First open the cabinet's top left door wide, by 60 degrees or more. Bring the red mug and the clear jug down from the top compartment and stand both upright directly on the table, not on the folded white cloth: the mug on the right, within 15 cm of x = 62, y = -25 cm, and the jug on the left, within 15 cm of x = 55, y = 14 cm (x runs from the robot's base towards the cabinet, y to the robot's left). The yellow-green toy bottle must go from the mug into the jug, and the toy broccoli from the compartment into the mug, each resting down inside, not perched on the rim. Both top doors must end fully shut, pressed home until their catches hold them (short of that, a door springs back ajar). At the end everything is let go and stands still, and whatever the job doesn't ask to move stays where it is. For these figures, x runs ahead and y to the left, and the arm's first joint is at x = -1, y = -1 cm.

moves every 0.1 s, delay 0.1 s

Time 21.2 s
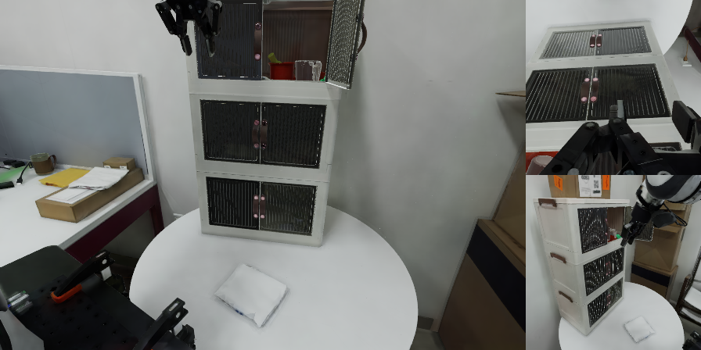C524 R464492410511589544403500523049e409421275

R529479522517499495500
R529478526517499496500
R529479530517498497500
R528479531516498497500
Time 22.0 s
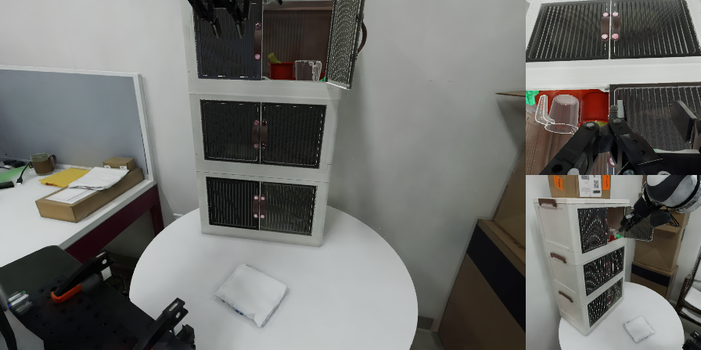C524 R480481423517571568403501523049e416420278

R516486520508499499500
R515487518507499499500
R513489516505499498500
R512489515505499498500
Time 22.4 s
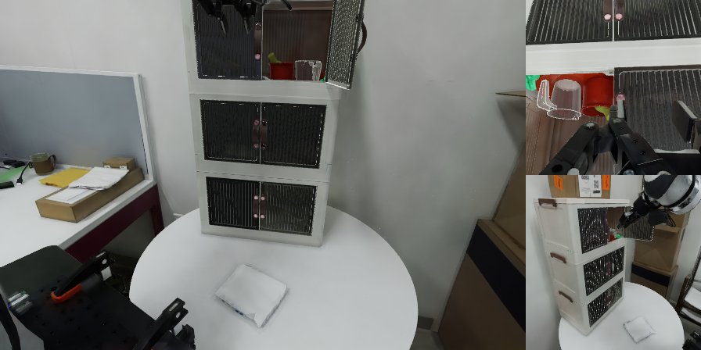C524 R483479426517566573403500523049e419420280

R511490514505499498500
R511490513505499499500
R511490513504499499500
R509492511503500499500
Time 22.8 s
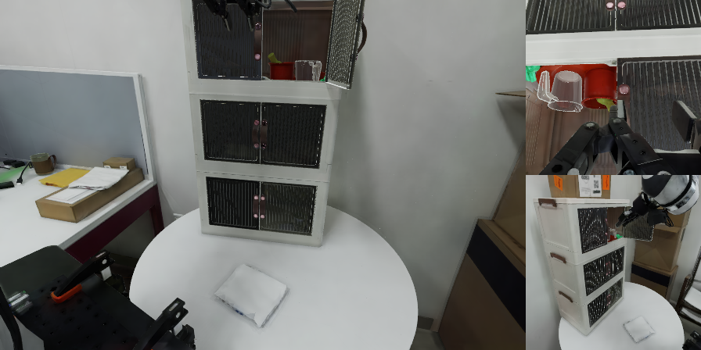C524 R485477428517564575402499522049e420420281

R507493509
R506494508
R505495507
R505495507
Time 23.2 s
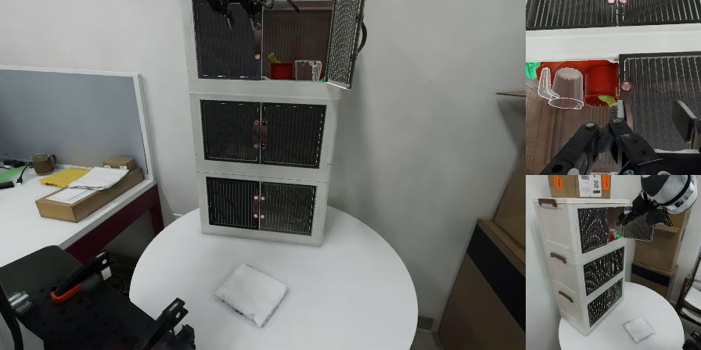C524 R486477429517563576403499522049e421420282

R505495506
R504496505
R503497504
R502498502
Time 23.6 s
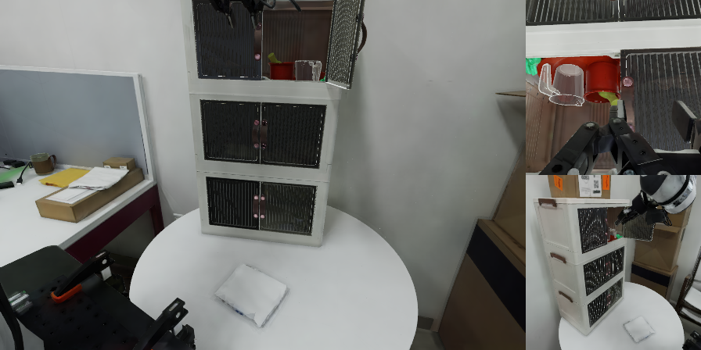C524 R487476430517562576403500522049e421420283

hold
hold
hold
hold
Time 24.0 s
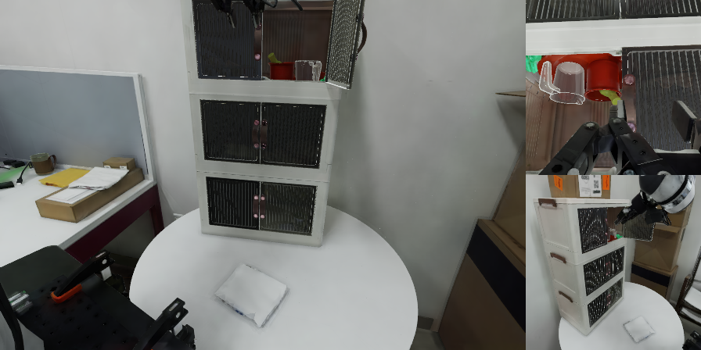C524 R487475431517562577403500522049e422420284

R505506511494498501500
R510511523487496502500
R516516534481495503500
R523519540478495504500
R524520539482498503500
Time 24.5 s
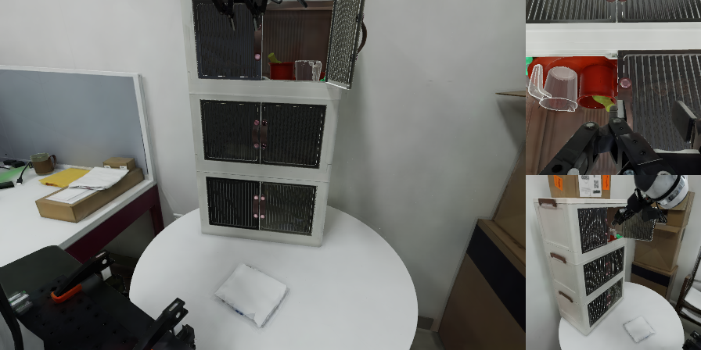C524 R488478438511571570401500516049e423420293

R522519535486500502500
R517517528490501501500
R513513522493501501500
R509508512495502501500
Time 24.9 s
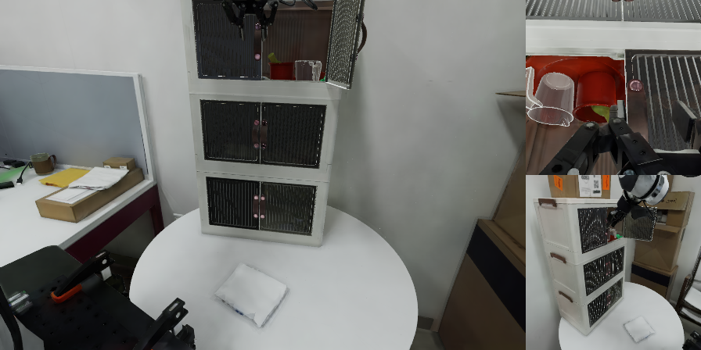C524 R493483448510577563401501514049e426421307

R506503504496502501500
R504501498497502502500
R503500495497502502500
R502500494497502502500
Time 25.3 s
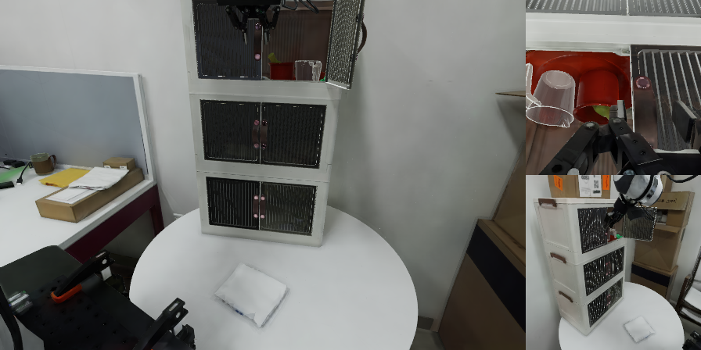C524 R494483451510577563401502514049e427422311

R502501494497502502500
R502501494497501501500
R501501496
R500500498498500500460
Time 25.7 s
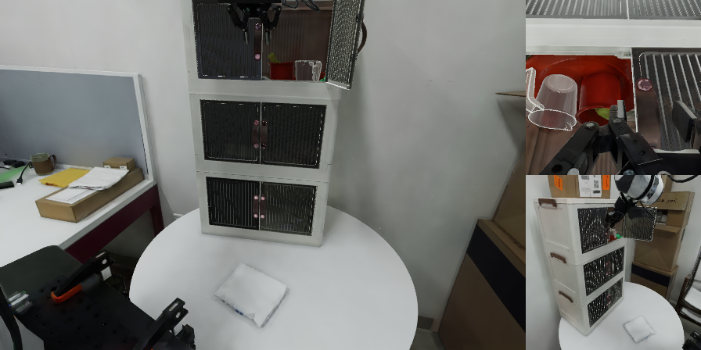C524 R495484449510579561401500516049e427422311

R498500499499500500460
R498500500500500500460
R499500500500500500462
R500500500500500500471
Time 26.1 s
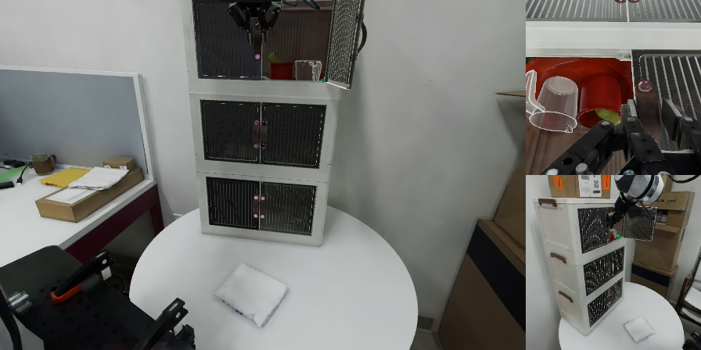C524 R494484449510579560401500516025e427422311

R499500500500500500479
R499500500500500500479
R499500500500500500479
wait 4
R496500489500506500490
R492500477500512500490
R486500464501519500490
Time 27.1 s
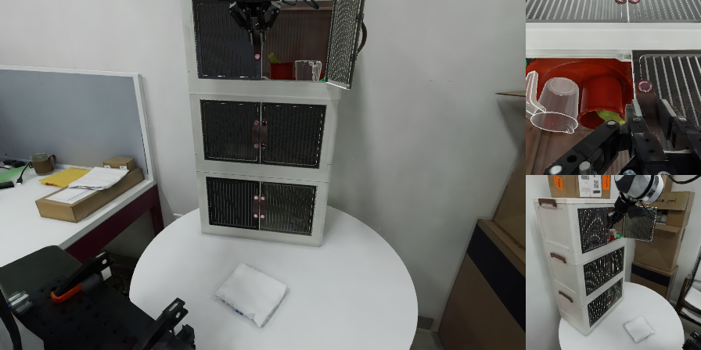C524 R494484449512580559402501518021e426422310

R480500454502523500490
R482500462503518500490
R477500461504518500490
R473500459504519500490
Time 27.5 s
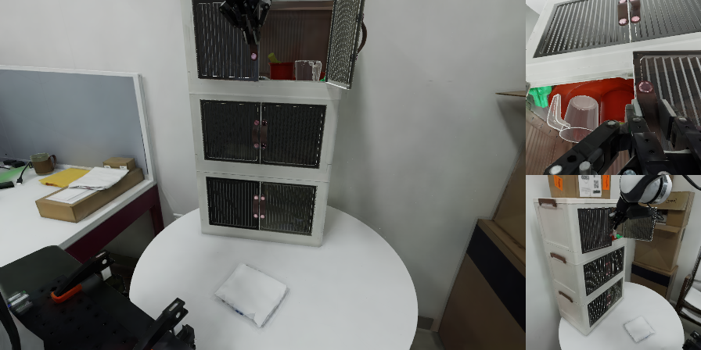C524 R491484440524581554408501539021e424420301

R477500466503514500490
R471500465503515499490
R467499464503517499490
R471499471502513499490
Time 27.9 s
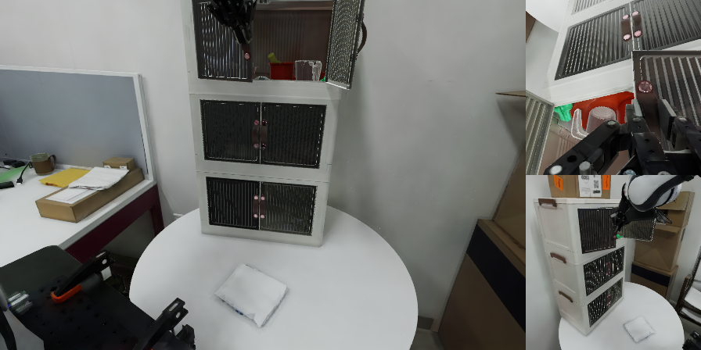C524 R486484432534580549417501556021e419419293

R465499470502515500490
R460499469501517500490
R466499475501513500490
R460499475501514499490
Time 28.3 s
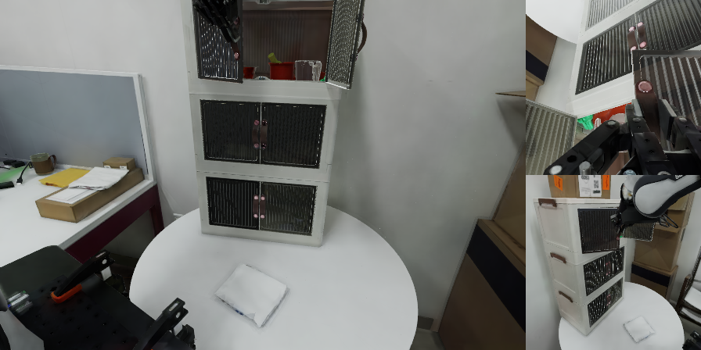C524 R478484423545580541432500573021e412420286

R456499476501516499490
R463499481501512499490
R458498483501514499490
R454498485501516499490
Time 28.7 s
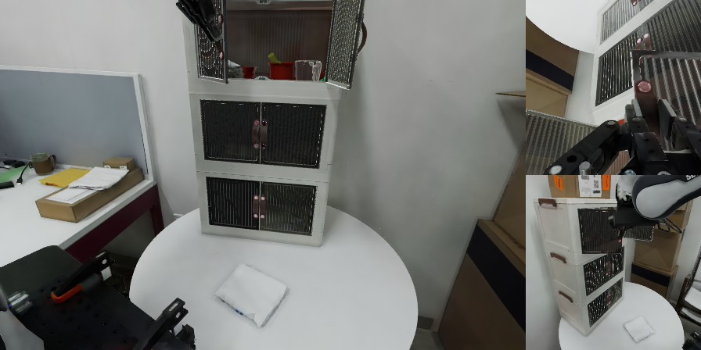C524 R469484418551579533446500584021e405421282

R462498489500512499490
R459498491500513500490
R457498494500516500490
R466498496499512500490
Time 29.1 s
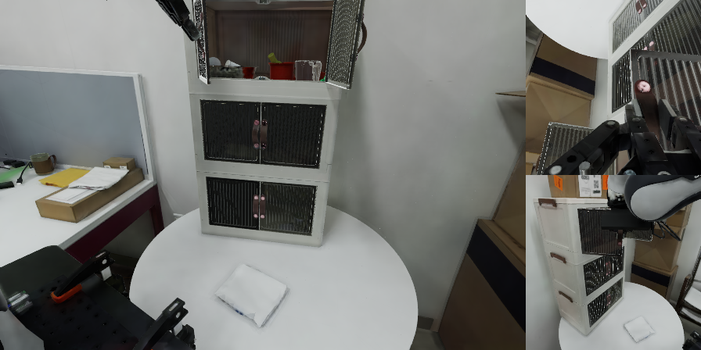C524 R458484414557579524463499593022e400421281

R465498499499512500490
R468498501499512501490
R468498502498513501490
R476498502498509501490
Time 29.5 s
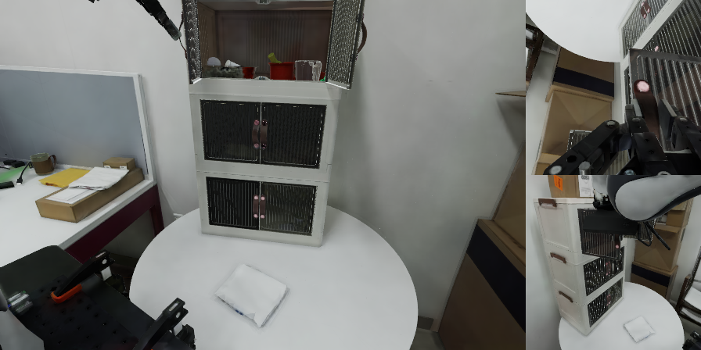C524 R449484414561578515477498597022e399422283

R478498503498507501490
R481498504498506501490
R481498504498506501490
R482498504498505501490
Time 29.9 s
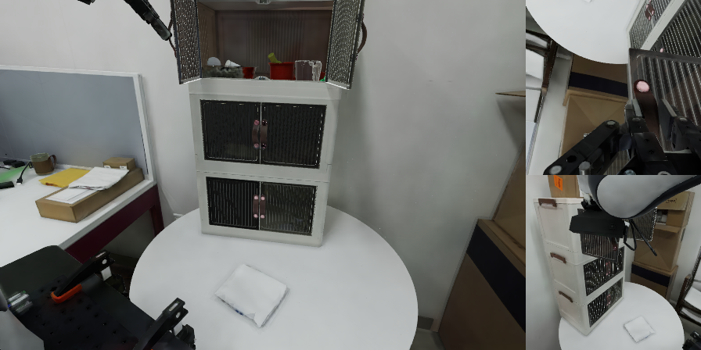C524 R444484414562578510487498599022e399421286

R483498504498504502490
R484498504498504502490
R484498504498503502490
R483498504498503502490
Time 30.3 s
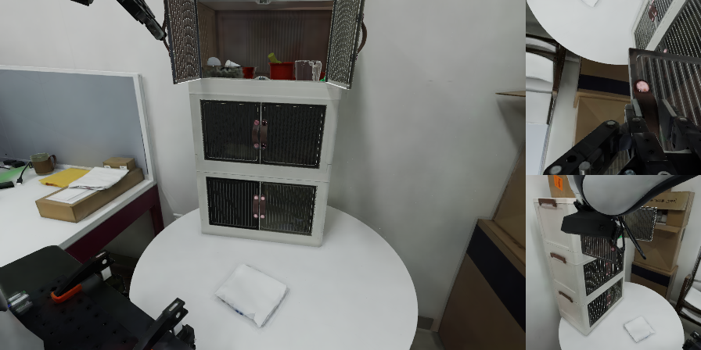C524 R441484415562578506493498600022e400421289

R486498504498502502490
R488498503
R490498503498499502490
R492498502498498501490
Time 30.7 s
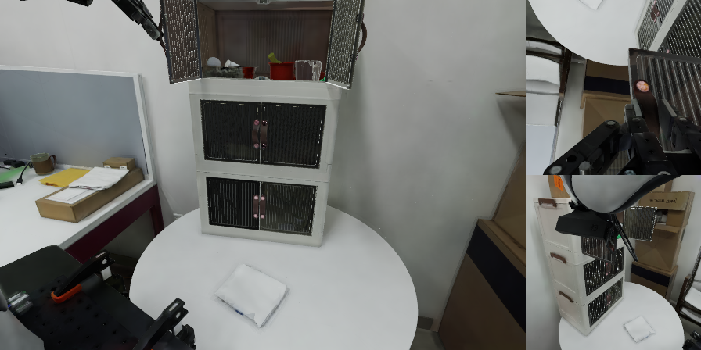C524 R439484415562578503497498600022e400421291

R492498502498498501490
R492498502498498501490
R493498502498497501490
R494498502498497501490
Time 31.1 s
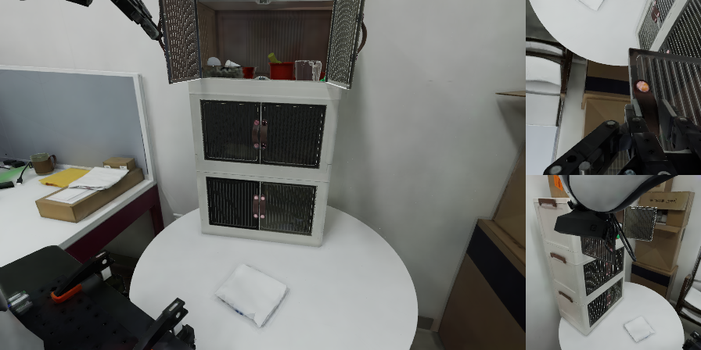C524 R439484415562578503497499600022e401420292

R495498502498497501490
R496498501498497501490
R497498501
R498498501
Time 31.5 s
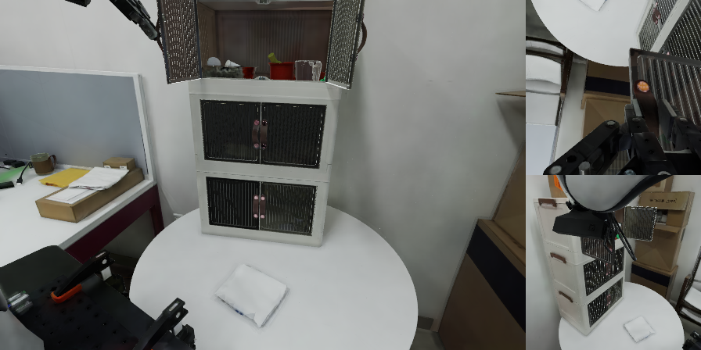C524 R438484415562578502496500600022e401420292

R498497501
R498498501
R499497501
R499498501
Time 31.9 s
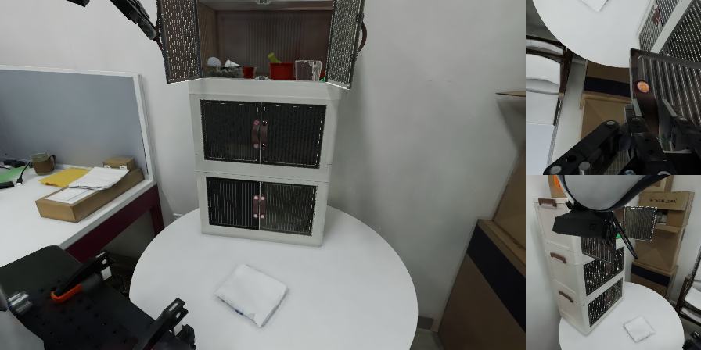C524 R437484415562579502495501600022e401420292

R500498501
R500498501
R500498501
R501498501
R501498501
R501498501
R501498500501501500522
R501498500501501500522
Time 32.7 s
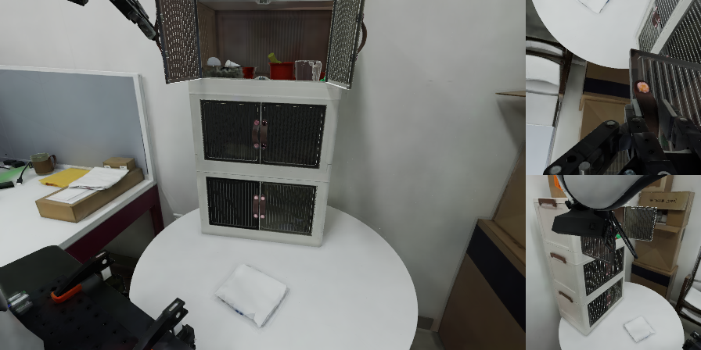C524 R437484415561579503494501600022e401420292

R501498500501501500522
R504502498500501500515
R506511494499502500507
R506515493498503500500
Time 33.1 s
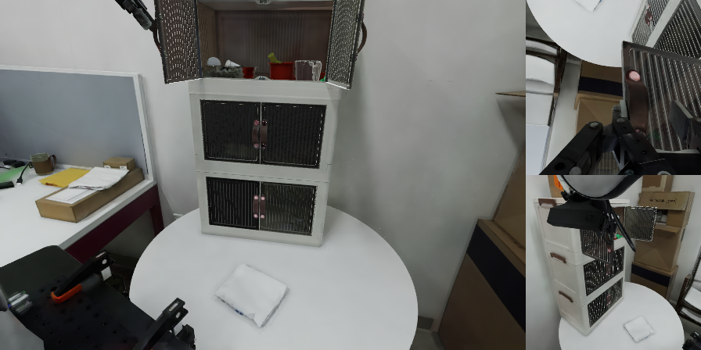C524 R436480417561579505493499600044e401420292

R505515494
R503512496
R502508498
R501503500
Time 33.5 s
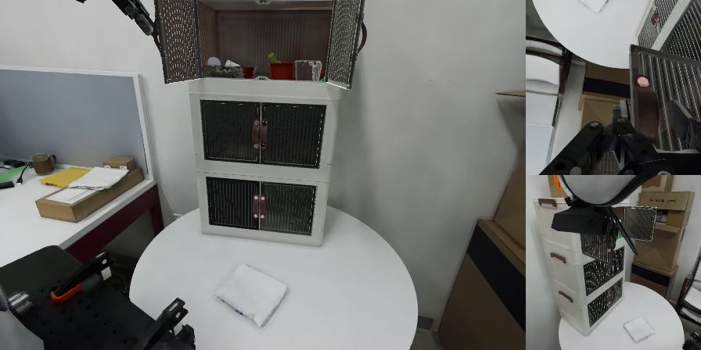C524 R437483415561579502494501600043e401420292

hold
R500499502
R487499495501498500500
R473499488501497500500
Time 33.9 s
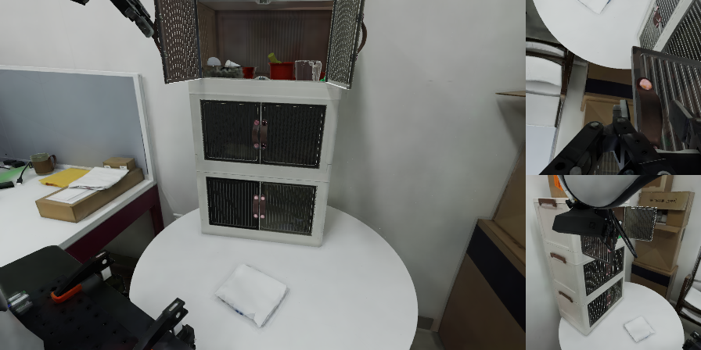C524 R437484415561579502495501600043e401420292

R474499487501497500500
R480498473501495500500
R490498460501493500500
R497498450501490500500
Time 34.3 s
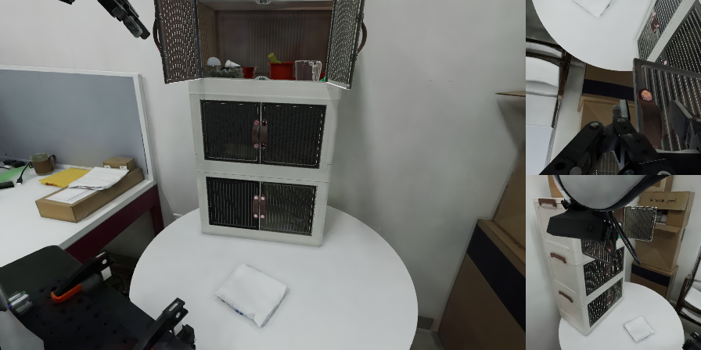C524 R431484411561579504492501600043e398422286

R500497459502491500500
R514497465504490500500
R526499471505489501500
R537501473506488503500
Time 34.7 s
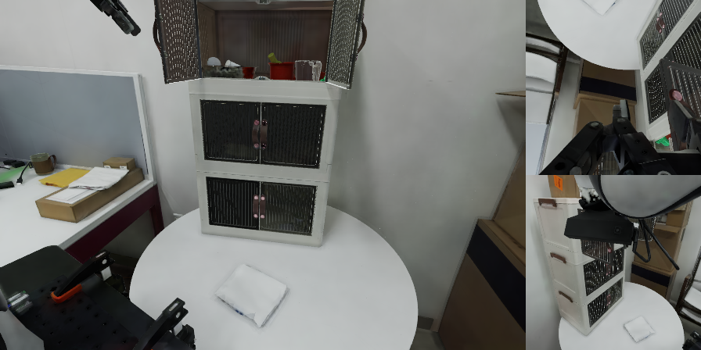C524 R434483401562578510485499599043e394425273

R529502479504490503500
R528502479503491505500
R527502479501491508500
R532501479500491510500
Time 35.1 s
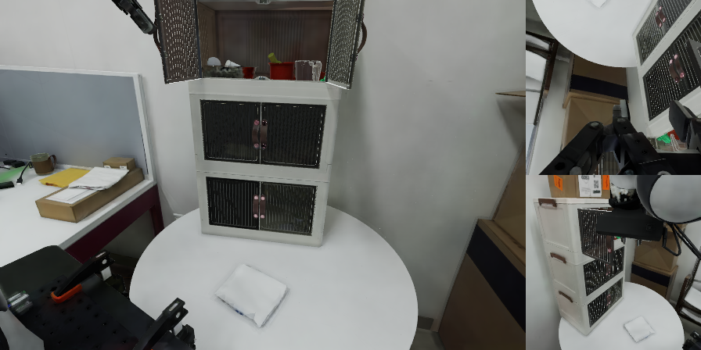C524 R445483395558580515479496598043e394428264

R537502486501492514493
R539503495502494517493
R530504501502495516494
R529505513504495514500
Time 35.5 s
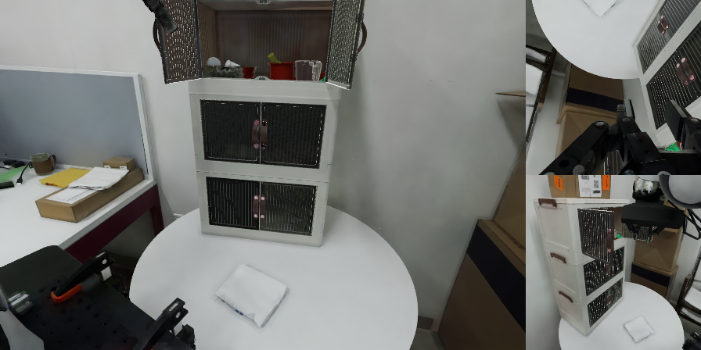C524 R457483390548586517477493597036e396428261

R529505523506495513500
R532504531508495512500
R526502527507496510500
R528501529507496509500
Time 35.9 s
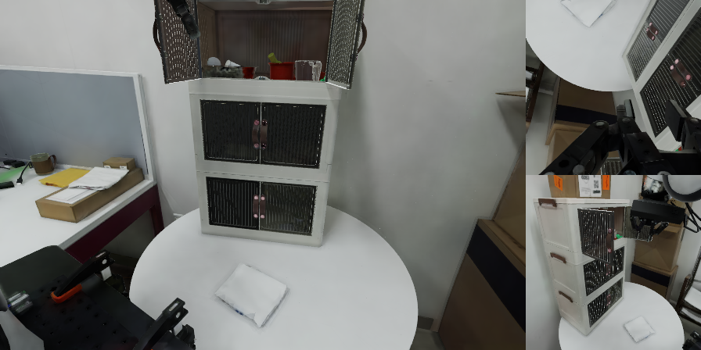C524 R468485394537590524477484596036e401425265

R530500532509496509500
R534500535510496509500
R527500529508496507500
R528501531508496507500
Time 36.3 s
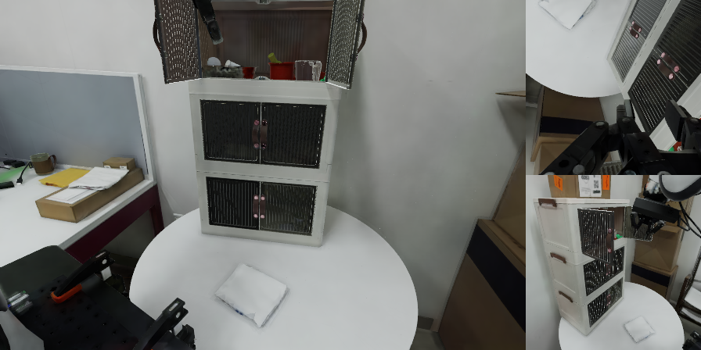C524 R478486400529590532477474594036e407423270

R529500534509496507500
R534500538511496508500
R528499531509496506500
R530500532509497506500
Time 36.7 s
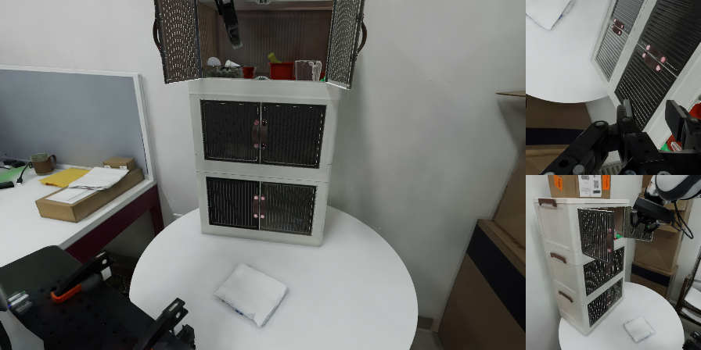C524 R487487407523588541478464591036e413421276

R532500535510497506500
R536500538511496507500
R530500531508497505500
R532500533509497504500
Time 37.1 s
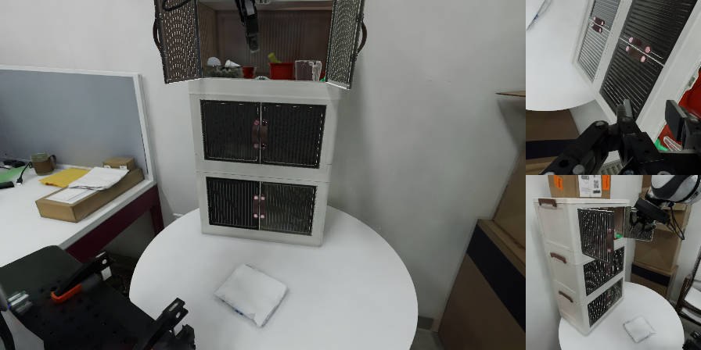C524 R496489413516586549480454586036e419420283

R533499537510497505500
R536499541512497505500
R531499534509497503500
R530500538509497501500
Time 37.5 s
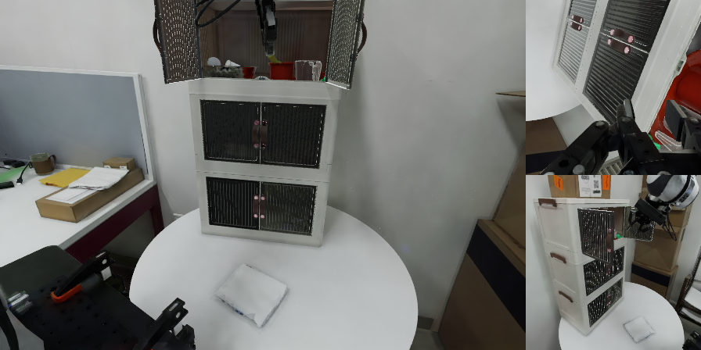C524 R504489421509581558483444581036e424420292

R527500544510497500500
R528500550511497500500
R524501541508498499500
R521501545508498497500
